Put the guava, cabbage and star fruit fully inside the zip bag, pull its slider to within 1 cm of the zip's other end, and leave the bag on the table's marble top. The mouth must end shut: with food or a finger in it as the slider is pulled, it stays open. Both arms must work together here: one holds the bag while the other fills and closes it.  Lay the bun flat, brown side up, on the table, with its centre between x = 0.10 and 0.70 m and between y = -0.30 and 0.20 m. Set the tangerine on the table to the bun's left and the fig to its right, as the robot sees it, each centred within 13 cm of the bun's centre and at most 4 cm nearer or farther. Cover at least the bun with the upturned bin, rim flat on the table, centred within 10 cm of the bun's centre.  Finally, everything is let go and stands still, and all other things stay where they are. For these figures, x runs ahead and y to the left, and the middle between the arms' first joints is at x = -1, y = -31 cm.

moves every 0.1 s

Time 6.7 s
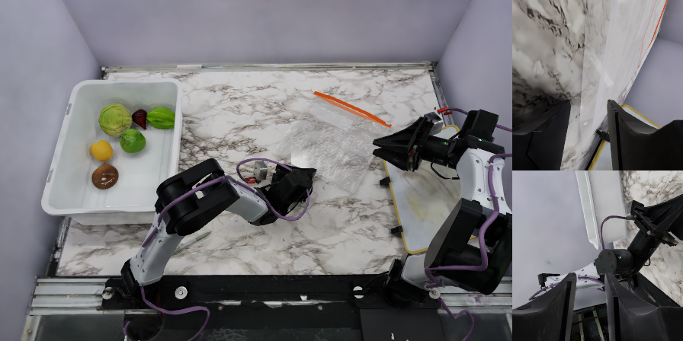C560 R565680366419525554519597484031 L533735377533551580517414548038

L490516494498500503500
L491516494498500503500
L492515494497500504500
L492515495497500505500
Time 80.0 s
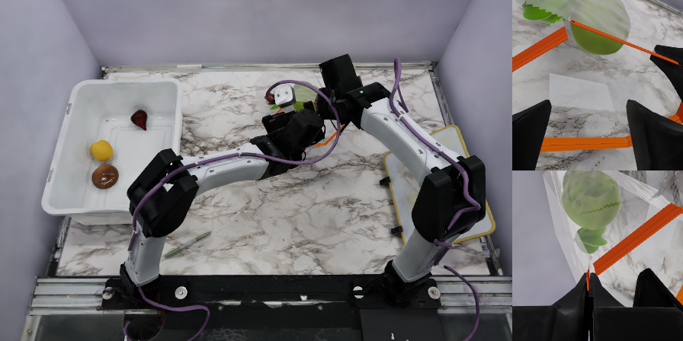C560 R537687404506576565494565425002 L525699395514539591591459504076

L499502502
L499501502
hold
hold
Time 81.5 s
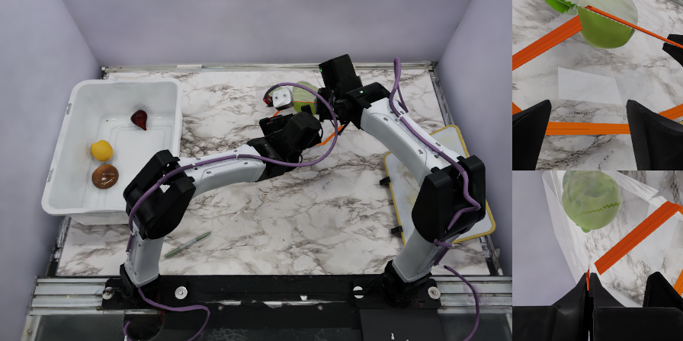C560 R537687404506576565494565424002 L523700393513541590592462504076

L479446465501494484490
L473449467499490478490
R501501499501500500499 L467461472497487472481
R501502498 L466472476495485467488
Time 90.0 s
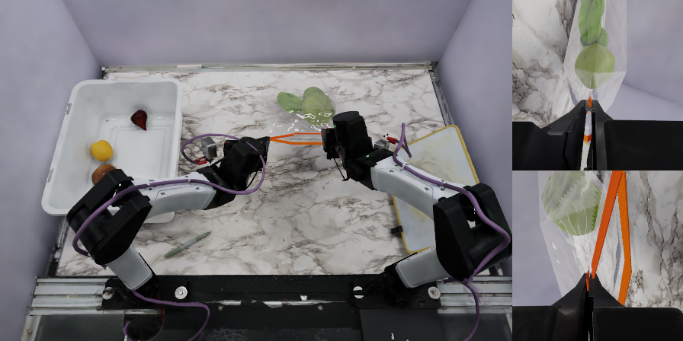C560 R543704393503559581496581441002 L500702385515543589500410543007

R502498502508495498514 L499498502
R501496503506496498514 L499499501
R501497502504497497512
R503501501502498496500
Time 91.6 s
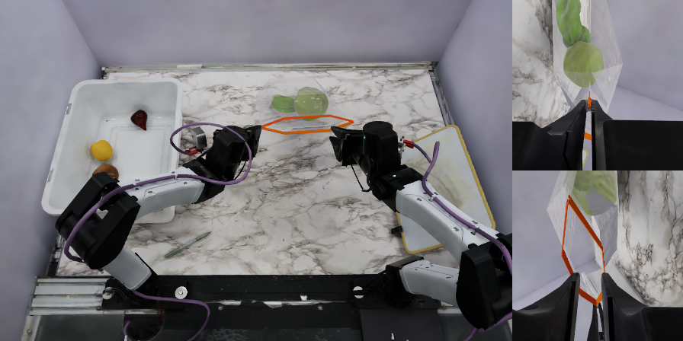C560 R547693384485549586495587450025 L494696391518539590496409541007

R491504480496470516506 L479515502494514504494
R484501481498468518509 L479514503494515504494
R482496483501467520506 L480513503494516504494
R483495486503467521509 L482513502493517504494
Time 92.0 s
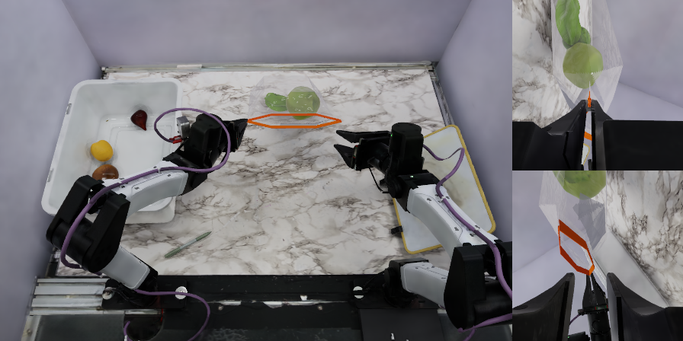C560 R549694381459546579493585447035 L485695395525541588500409542007

R485498487504467521506 L484514501493517504494
R486500491505467521508 L486513500493517504494
R487500495507467522505 L489509501493517503494
R488502503508467521500 L493506502494515502494
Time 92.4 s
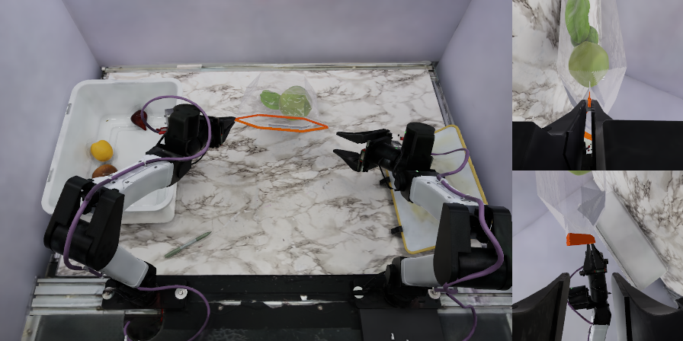C560 R548698380434535566489583445043 L477696398533544583506411545007

R489503510509468521500 L495505503495514502494
R490496512511473517500 L500509500495512502494
R492488513513479514500 L503514498494511502494
R494481506511486509500 L505516496494509502494
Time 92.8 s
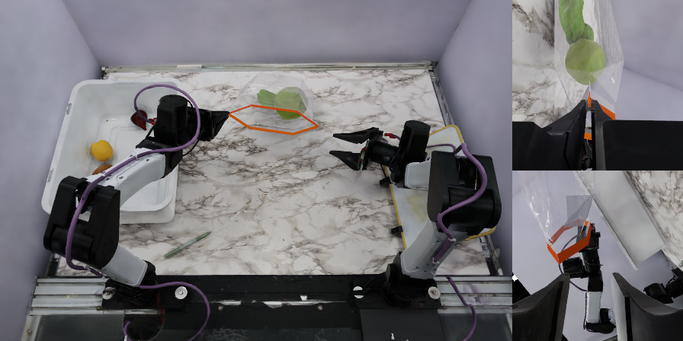C560 R546703384417521552488584447044 L474693400537544581509411544007

R496481503508490506500 L507516496494508501494
R497486501504493504500 L507516496494506501494
R498490502501495503500 L507515496494506501494
R499493502499496503500 L507514497494505501494
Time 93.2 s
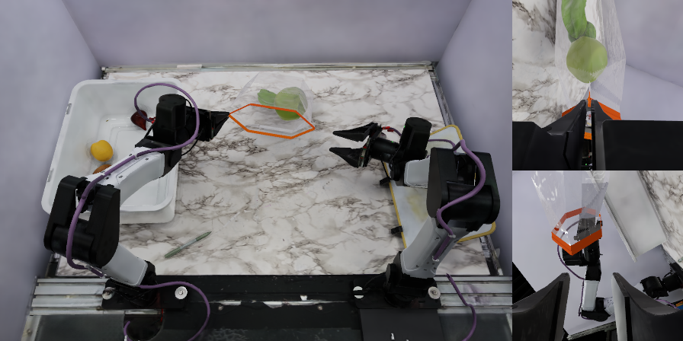C560 R546700384414516549488587452044 L475694400539545580511411545007

R499495503499497503500 L507515497494505501494
R499496503498498502500 L506514497495504500494
R499500501498499502500 L503511496496503500494
L501505497
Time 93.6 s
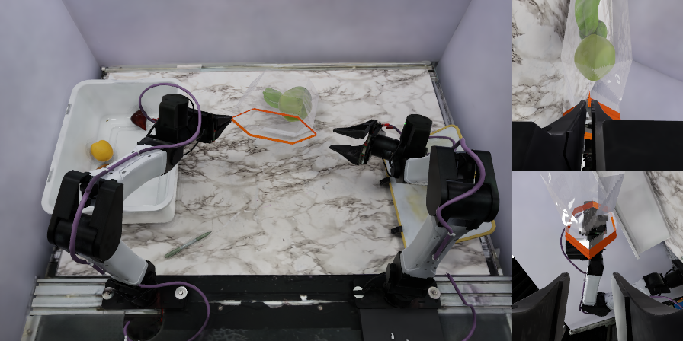C560 R545699384413514547488586451044 L476697399542549576513413548007

hold
hold
hold
hold
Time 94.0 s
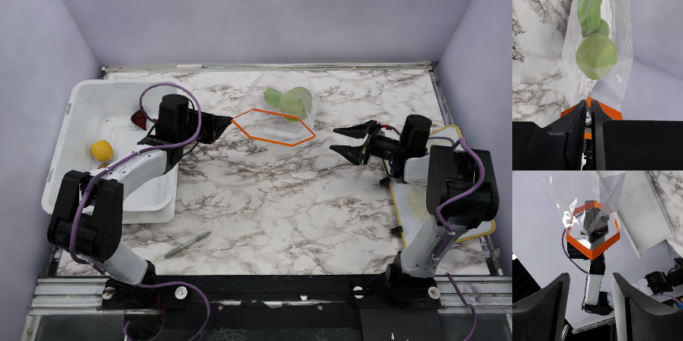C560 R545699384413514547487586450044 L476698399543549576513414549007

hold
hold
hold
hold
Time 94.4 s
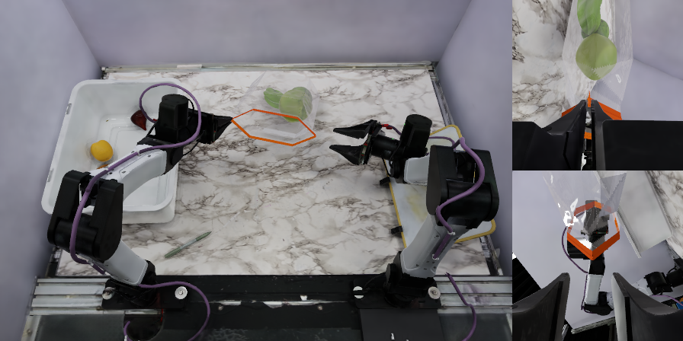C560 R545699385413514547487586451044 L476698399542549576513414549007

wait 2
R495502502
R489502503
R480502508
R469503511
R466502513
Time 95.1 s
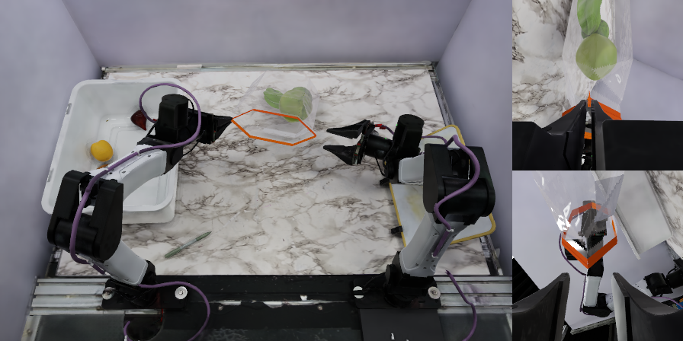C560 R540700385412514546488585450044 L476698399542549576513414549007

R469500517
R476497519501503499500
R480496520502504499500
R486496515502503499500
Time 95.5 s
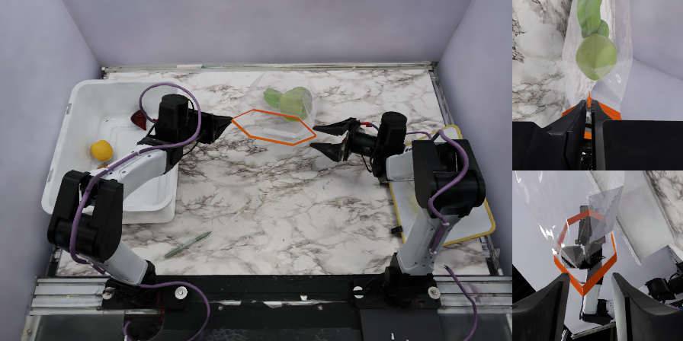C560 R533701388412515545489585449044 L476698399542549576513414549007

R491497512502503500500
R495497509
R496496508
R496496506502501500460
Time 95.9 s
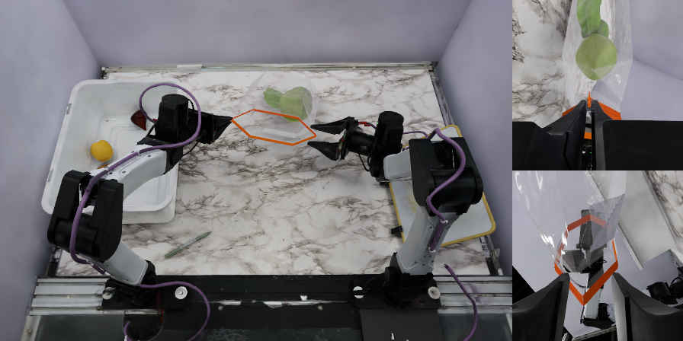C560 R532701390413515547488585449038 L476698399542549576513414549007

R496495505502501499460
R496496504501501499468
R494498499500498500493 L510499496
R496499498499498501495 L511499495500503499494
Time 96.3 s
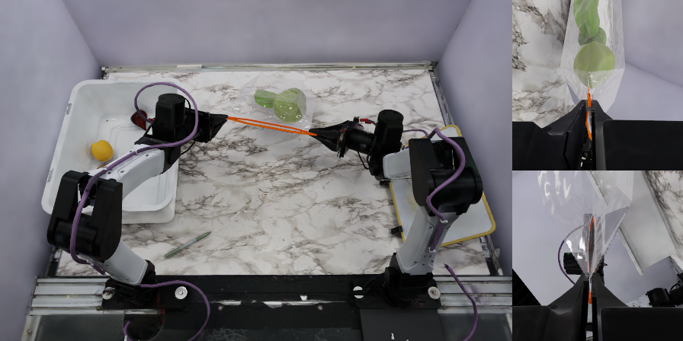C560 R532701391414515549488587452005 L473698401539549578513413548007

R497499498499498501495 L509499496
R497499498499498501495 L506500496
R498499498 L503500497
R498499498 L501501498
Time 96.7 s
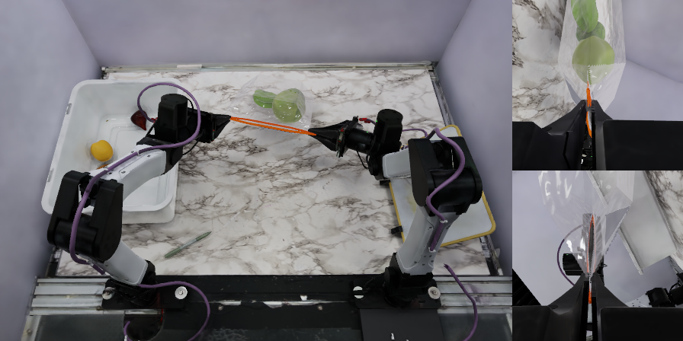C560 R531700391414515549488587452005 L475697400540549577513413548007

R499500498 L501501498
L501502498
L501502498
L501502499
L501502499
hold
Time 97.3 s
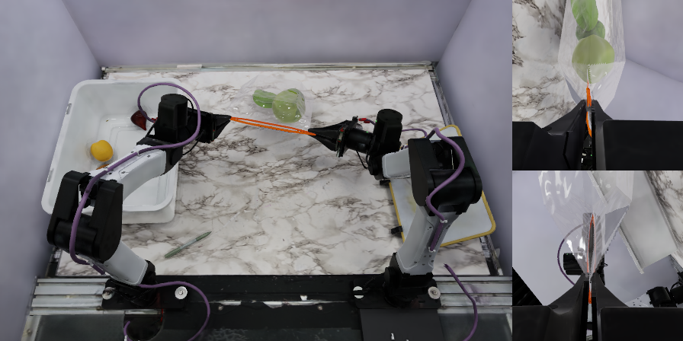C560 R531700391414515548488586451005 L475697400541549577513413548007

hold
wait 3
L503501499
L507501498
L516501495
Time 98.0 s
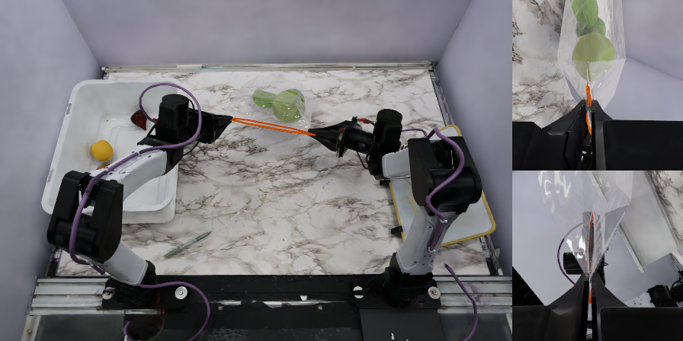C560 R531700391413515547488586451005 L477697399542549577513413548007

L522501494499498501494
R498500501 L527501493
R496500501 L532500492
R492500502 L534499491
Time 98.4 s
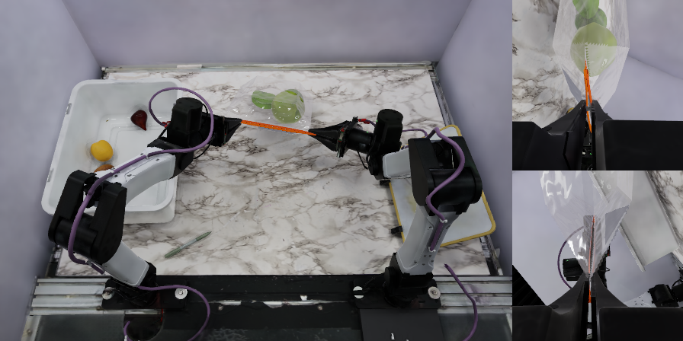C560 R531700391413515547487586450004 L484697397541549577512414549007

R490500503 L535499491
R489501505 L535498493
R491501506502503498496 L535498495
R495501508502504498496 L535498497
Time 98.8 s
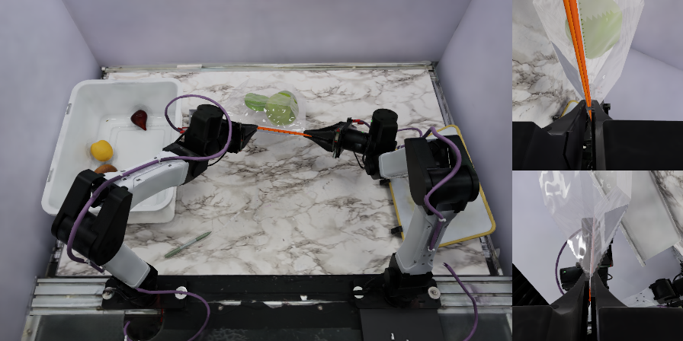C560 R528700390411514543488584448004 L494698392542550576513414549007

R499501509503505498496 L536496499
R500501510503505497497 L535495499
R502501510504506497497 L534495499
R502502511504506497497 L528495500
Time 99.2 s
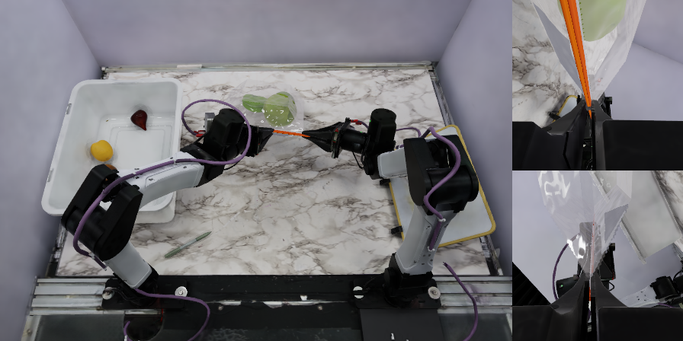C560 R527700389410514542488584447004 L503698390542550576513414550007

R502502510504506497497 L522495501
R503502511503506497497 L514495503
R504502511503506497497 L509494505
R505502511503506498497 L506494505
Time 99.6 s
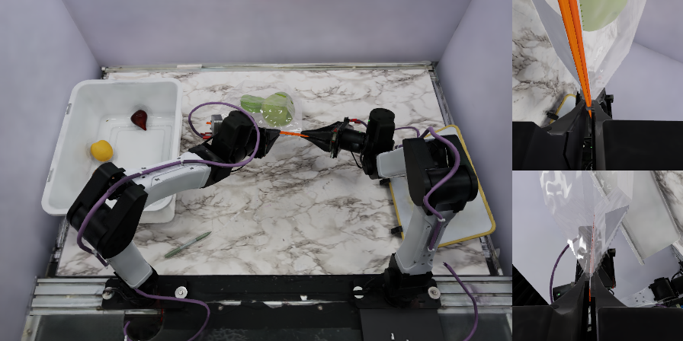C560 R526700389411514542489585449004 L507698389541550576512414550007

R505502510502506498497 L505494505
R505502508501505499497 L505495504
R505502507500505499497 L506495504
R504502506500504499497 L505495503
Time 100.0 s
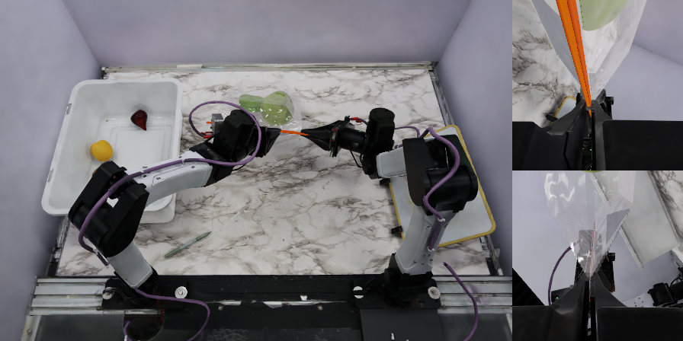C560 R526700391412515545489586450003 L508698390539550577512414550007

R503502503 L504495502
R502501501 L503495500
L503496500
L503496500
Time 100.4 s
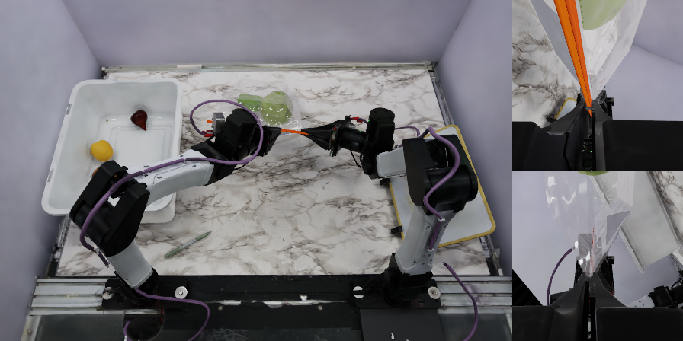C560 R527700391413515546488586451003 L508698390539551577513414550007

L502496500
L502496500
L502497500
L502497500
L502497500
L507497500500499499494
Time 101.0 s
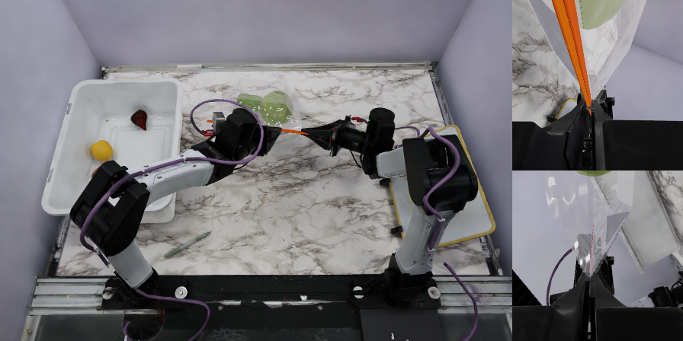C560 R527700391413515547488586451003 L508698390539551577514414549007

L513497499500498499494
L523498499499495498494
R499501498 L530498499499492497494
R498501498 L533498499499490496494
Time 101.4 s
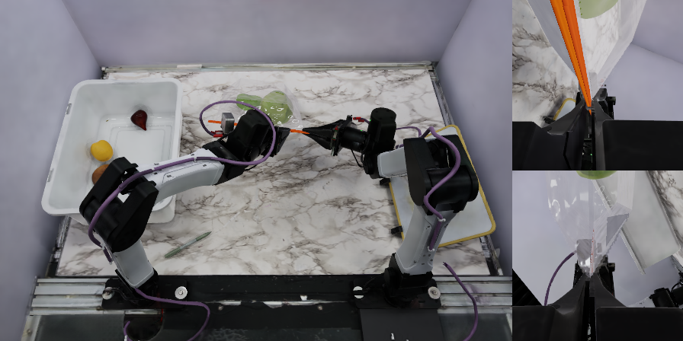C560 R528700392413515547488586451003 L515698390536551578514414549007

R497501498 L532498499499489496494
R497501497 L520497500499490496494
R497501497 L517496501500492496494
R497501497 L514495501500493496494
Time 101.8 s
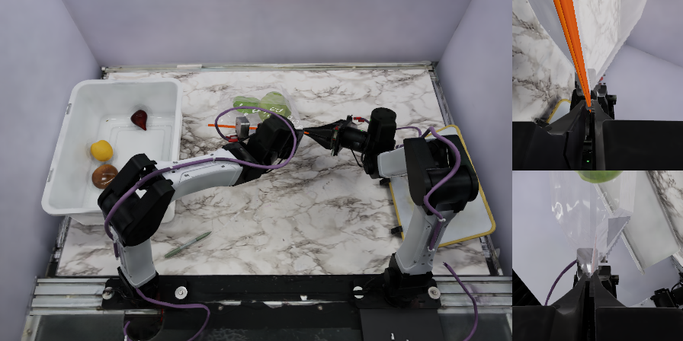C560 R528700392413515547488586451003 L523699389533551579512414550007

R497501497 L512494501500494496494
R497501497 L512494501500495496494
R495501496 L513494500500496496494
R495501496 L514494499501497496494
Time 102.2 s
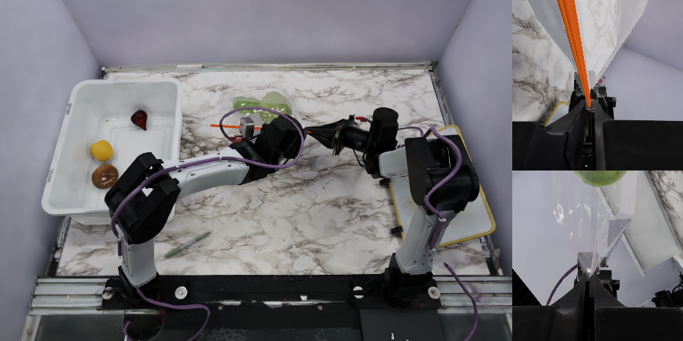C560 R529700393414515549487586451003 L525699389529552580511415551007

R494501495 L516494498501497495494
R492501494499497500498 L514494497501498495494
R491501494499497501498 L516494496500499494494
R490501493499496501498 L518494495500499494494
